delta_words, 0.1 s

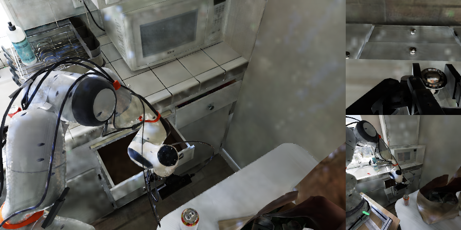R -64 1070 520, -15 96 24, -86 0 -52, 31. Camera 880, 0 78 63, 100 0 0

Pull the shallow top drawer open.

R near 2 tipright 1 open 18
